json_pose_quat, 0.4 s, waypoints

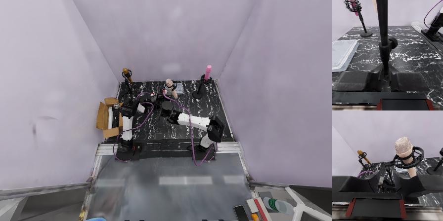R 322 27 338, 99 10 9, 12 -97 -20, 45. L 378 29 78, 0 -100 1, -100 0 -2, 13. Camera -197 -22 977, 50 2 -87, 1 -100 -2
{"right": {"position": [0.322, 0.027, 0.338], "rotation": [0.111, -0.674, 0.035, -0.729], "gripper": 0.045}, "left": {"position": [0.378, 0.029, 0.078], "rotation": [0.499, 0.491, -0.502, 0.508], "gripper": 0.013}}

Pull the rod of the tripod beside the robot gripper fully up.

{"right": {"position": [0.319, 0.030, 0.307], "rotation": [0.154, -0.667, 0.071, -0.725], "gripper": 0.046}, "left": {"position": [0.360, 0.033, 0.054], "rotation": [0.526, 0.526, -0.486, 0.458], "gripper": 0.000}}
